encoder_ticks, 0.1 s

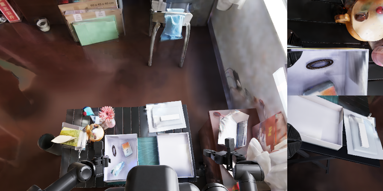R joints 28 -34 -19 -102 -29 47 46, 288 -367 127, 43 54 -72, 26 -84 -47, 0. L joints -4 59 -48 -112 88 26 48, 297 249 85, 35 -3 -94, -1 -100 3, 4. Camera 52 18 1485, 43 -2 -90, -6 -100 0
2367,1661,1832,886,1721,2587,2574,0,2002,2722,1498,768,3052,2343,2592,4

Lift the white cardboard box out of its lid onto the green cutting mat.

2367,1661,1832,886,1721,2587,2574,0,1998,2723,1498,769,3059,2350,2592,0
